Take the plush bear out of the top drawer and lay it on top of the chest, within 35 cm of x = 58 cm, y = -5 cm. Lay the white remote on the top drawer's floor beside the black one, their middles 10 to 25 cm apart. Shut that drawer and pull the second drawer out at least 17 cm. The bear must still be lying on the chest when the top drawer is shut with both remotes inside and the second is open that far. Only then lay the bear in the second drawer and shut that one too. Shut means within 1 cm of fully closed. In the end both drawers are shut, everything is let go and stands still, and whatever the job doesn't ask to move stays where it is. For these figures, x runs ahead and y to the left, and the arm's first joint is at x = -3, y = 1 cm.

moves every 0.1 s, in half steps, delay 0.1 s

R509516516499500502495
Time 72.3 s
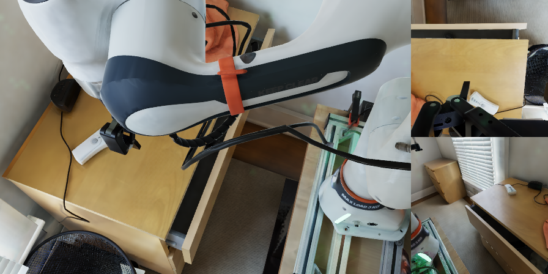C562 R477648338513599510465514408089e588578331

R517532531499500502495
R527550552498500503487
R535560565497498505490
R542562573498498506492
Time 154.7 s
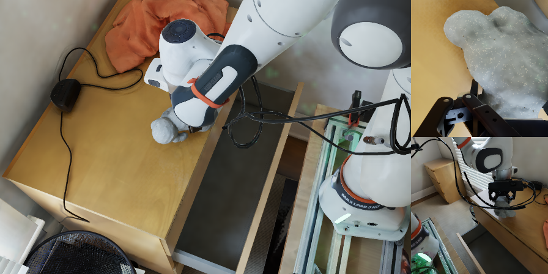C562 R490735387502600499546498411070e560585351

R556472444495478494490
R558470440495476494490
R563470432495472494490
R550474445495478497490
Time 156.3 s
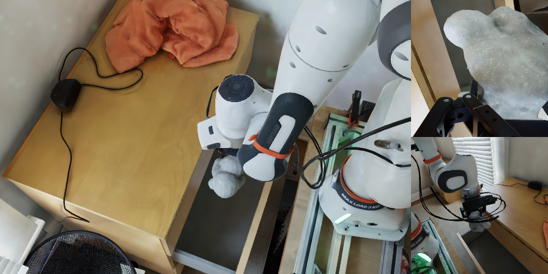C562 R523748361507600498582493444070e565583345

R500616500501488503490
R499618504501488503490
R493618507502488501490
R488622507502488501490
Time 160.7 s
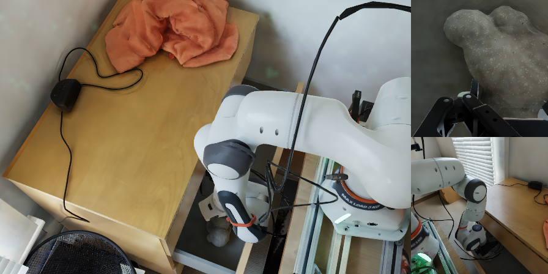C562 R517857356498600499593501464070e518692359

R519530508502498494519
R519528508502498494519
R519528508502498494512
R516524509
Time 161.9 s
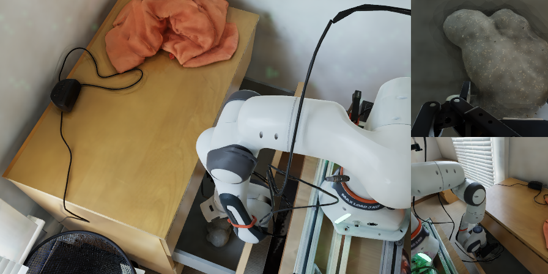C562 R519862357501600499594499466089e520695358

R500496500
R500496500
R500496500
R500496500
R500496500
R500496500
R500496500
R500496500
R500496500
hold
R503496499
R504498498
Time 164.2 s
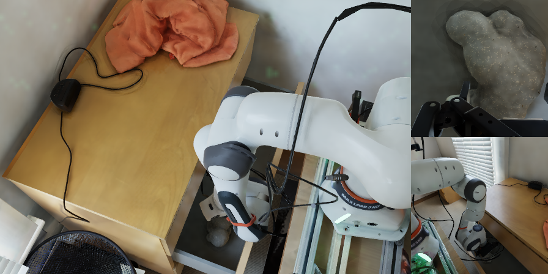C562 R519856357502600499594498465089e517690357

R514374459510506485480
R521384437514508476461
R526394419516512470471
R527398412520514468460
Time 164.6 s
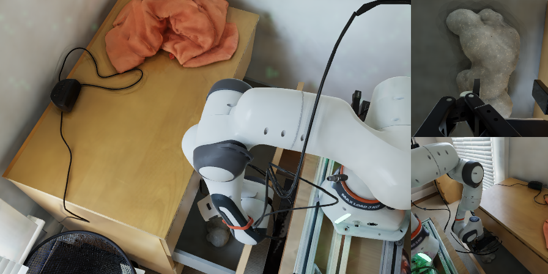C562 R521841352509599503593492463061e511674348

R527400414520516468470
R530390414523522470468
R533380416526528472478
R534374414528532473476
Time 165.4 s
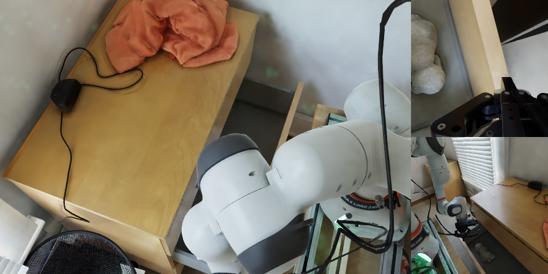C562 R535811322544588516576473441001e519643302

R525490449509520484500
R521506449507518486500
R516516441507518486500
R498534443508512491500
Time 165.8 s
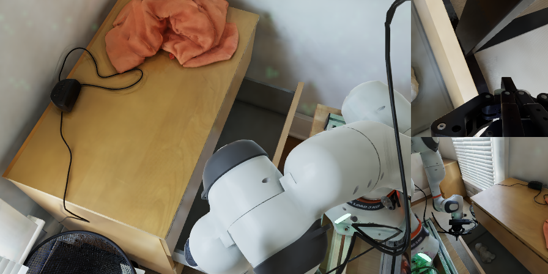C562 R543807314555582515567467434000e522639297

R484550453513506495500
R476566464516502499500
R472576474518498498500
R470578484520496499500
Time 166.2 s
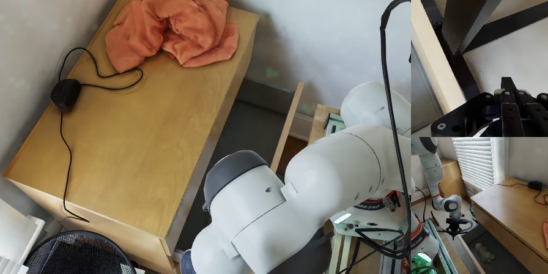C562 R544809307560579515563466430000e524642294

R465578491522494500500
R461570500524494504500
R457562507524492507500
R448552513525494513500
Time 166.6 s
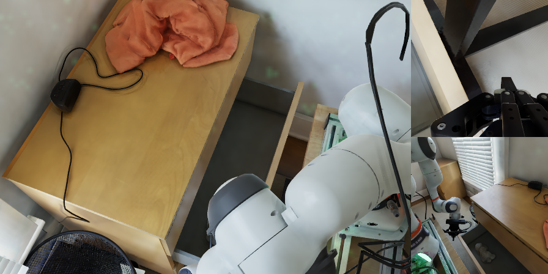C562 R543815304561576522563469429000e526649288

R441544515526494515500e523550467
R433540517530494523500
R424536519535492526500
R408532524536490529500
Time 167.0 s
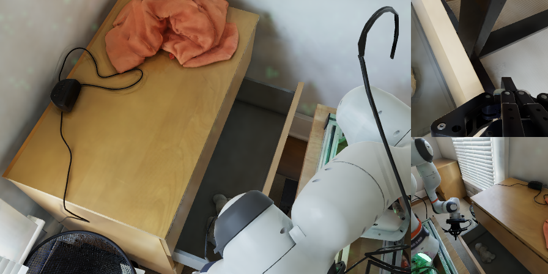C562 R538818306556577531566481428000e530653283

R394530527537488530500
R390530529533488530500
R373530534530488530500
R360530538530488530500
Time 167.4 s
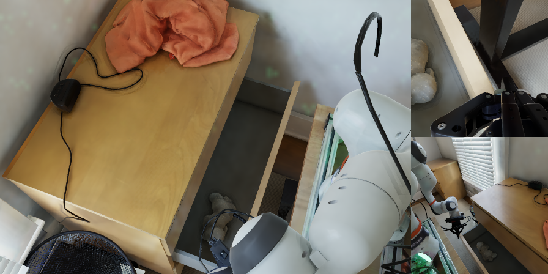C562 R531818308548575544569498428000e536656276

R360530538530488530500
R355530539531486536500
R353532538534486543500e526580484
R376532529528486536500e522572489
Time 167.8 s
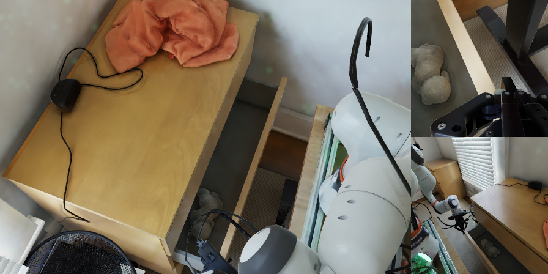C562 R518818313539574555570514430000e540660273

R379532524529488542500
R382530521529488546500
R379530521533488551500
R373530520535486555500
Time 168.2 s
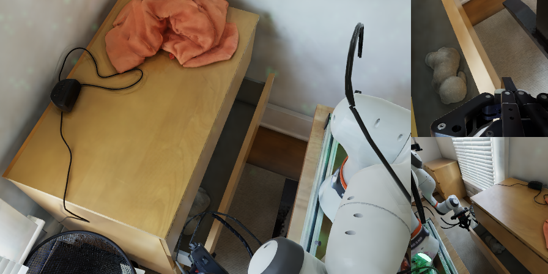C562 R506818317527571565567534435000e544666270

R392528513527486545500e531580494
R398530510532484541500e525590505
R405532508536486539500
R409534508539490539500
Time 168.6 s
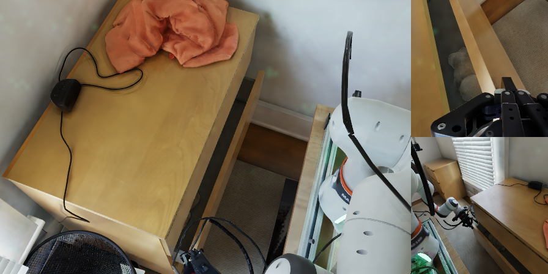C562 R496819320513564576561556443000e550675268

R411536507539488539500
R417536504534486535500e500604539
R424536501527488535500e481584545
R431534499520492535500
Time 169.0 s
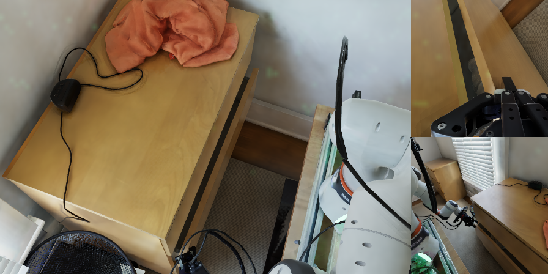C562 R490819322505550587552573455000e552685270

R436534498512498535500
R440532495511500534500
R443532495510500536500
R446532494508502534500
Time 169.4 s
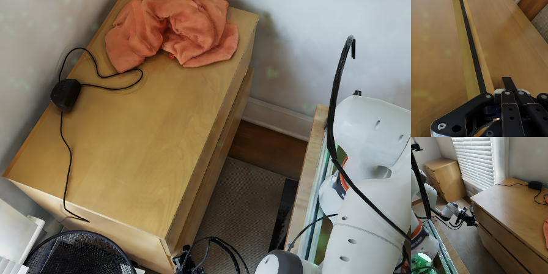C562 R486820324499541591541583463000e547689274

R452532492504500527500
R459530489499498519500
R466528489497496512500
R472526488498492511500
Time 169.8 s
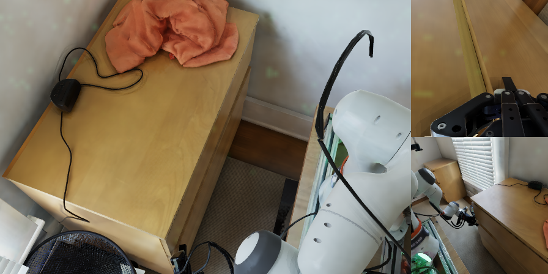C562 R483820324499538593532588464000e540690280

R476526489499492509500
R478526490499492509500
R478524490497494508500
R480520491497494505500
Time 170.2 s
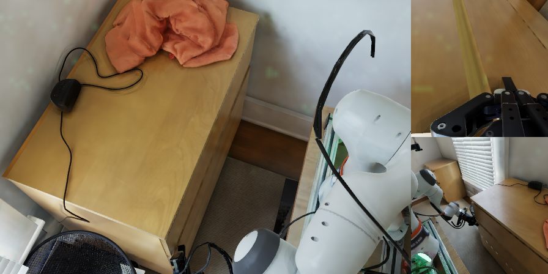C562 R482822324497537593531589465000e540691281

R481512492498496503500
R482506495
R482502495
R483500496
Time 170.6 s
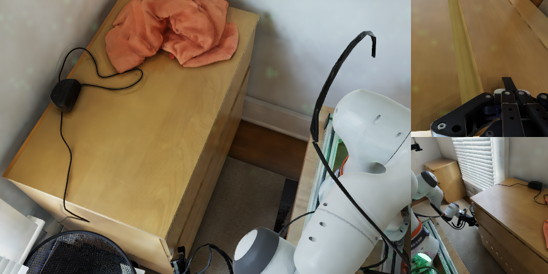C562 R482824323495538593530589465000e540694282

R482498498
R482498498
R482498498
R482498498
R498496492497498498514
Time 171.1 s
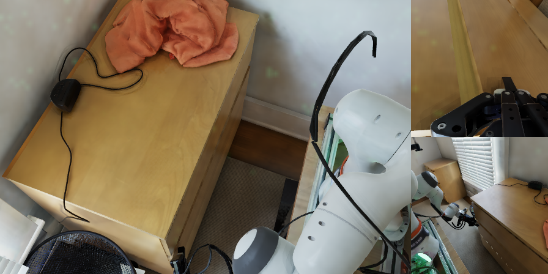C562 R482824323495538593529589465000e540694283

R513494487495498494506
R535486480492498490518
R554478474491498484509
R555478477493500485512e488432475
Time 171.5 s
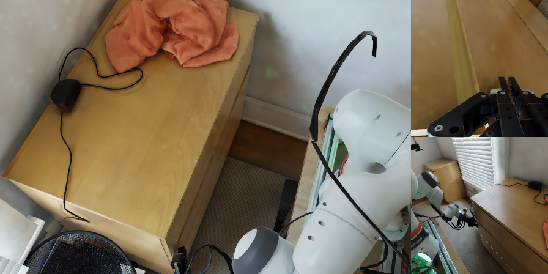C562 R483825322495538592531588465013e540693282

R559470475493500485522e486424474
R559466477493500485519
R561460481491504484536
R562460484490504486526
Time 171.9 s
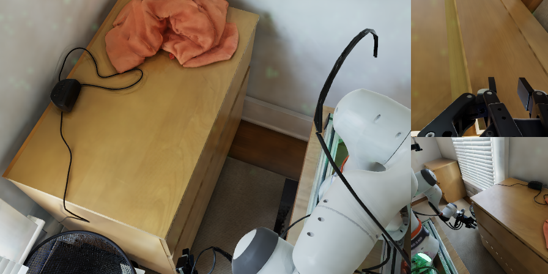C562 R488824319495540592536586465038e539689281

R553464486492504487517
R550468488492502490527
R548470489492502490519
R546472490492502490517e489440488
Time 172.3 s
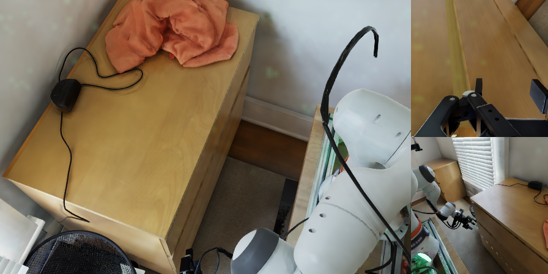C562 R492821318498541591538585463066e538684279

R546472490492502490507e490440490
R540476491494502491500
R540476491493504493510
R540474491493502493510
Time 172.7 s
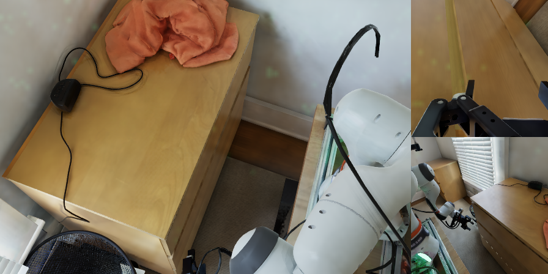C562 R495820317498542591541583462079e538681278

R539476493493502493508
R534478492493502493500
R531480494495502494500
R528482495493502495500
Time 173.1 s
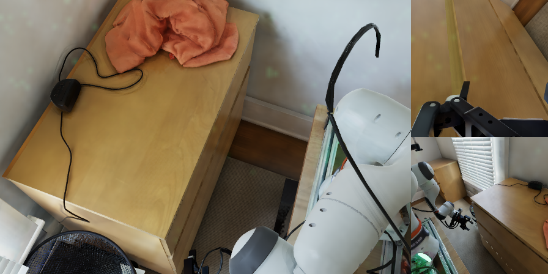C562 R496819316499542591542582462089e537679278

R527484496493502495500
R527484496493502495500
R526482501496502495500
R526484508
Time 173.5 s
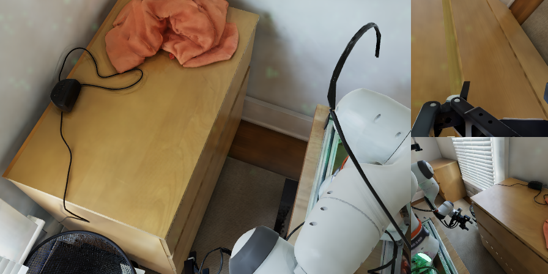C562 R496818314499545589542581460088e537677278

R525490517
R521496519
R513502516
R506504509
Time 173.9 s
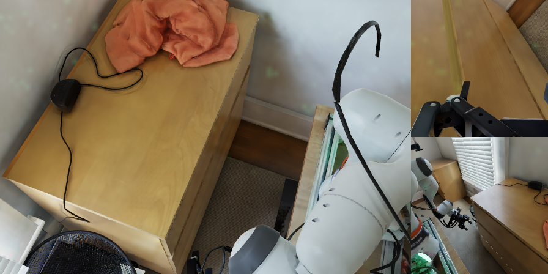C562 R499816315501545589544580459088e537674277

R499504502
R497504498
R495504497
R495504497
R495504497
R495504497
R496504499
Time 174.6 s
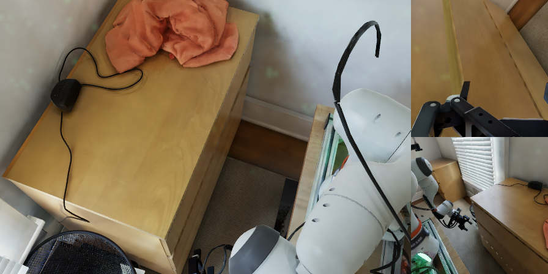C562 R500816316501545589544580459088e537674277

R497504501
R496502502
R498502503
R498504503
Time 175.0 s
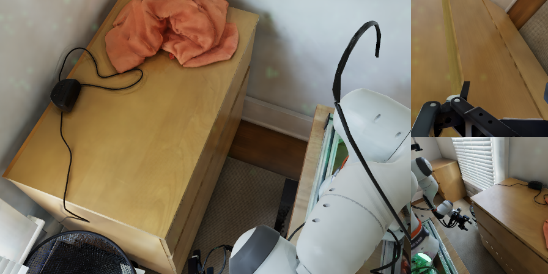C562 R500816316501545589544580459088e537674277

hold
hold
hold
hold
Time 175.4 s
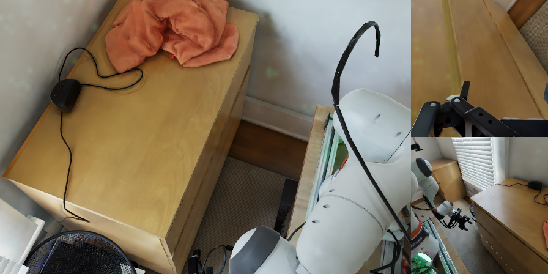C562 R500817316501545589544580459088e537674277

hold
hold
R500496500
R502496501
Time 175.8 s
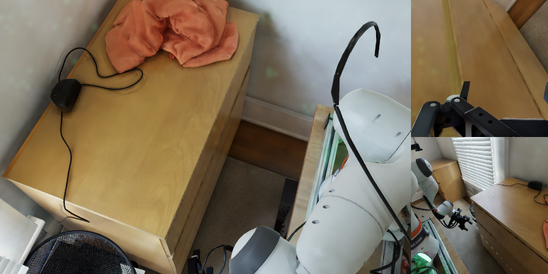C562 R499817316501545589543580459088e537675277

R503496499
R503496499
R503496499
R502496501
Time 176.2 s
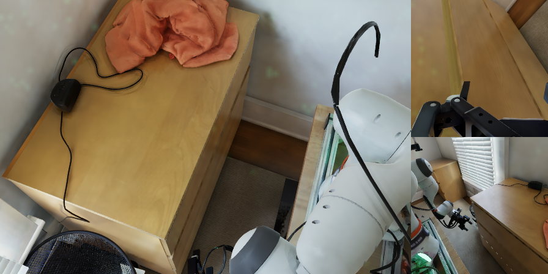C562 R499817316501545589543580459088e537675277

R502496501
hold
hold
hold
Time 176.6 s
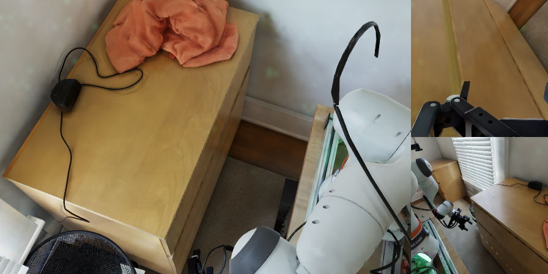C562 R500817316501545589543580459088e537675277

done
